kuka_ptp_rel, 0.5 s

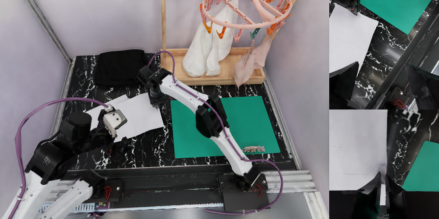R joints 44 144 133 -66 8 30, 373 45 62, 26 7 -96, 22 -98 -1, 8. L joints -32 38 56 -55 19 13, 143 163 255, 47 -67 -57, -82 -58 1, 91. Camera -104 20 899, 48 -1 -88, -4 -100 -1

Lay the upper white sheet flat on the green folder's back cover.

R: PTP_REL {A1 -0.12, A2 1.34, A3 2.76, A4 -1.94, A5 -0.37, A6 -0.05}
R: GRIP(0.0)
L: GRIP(91.2)
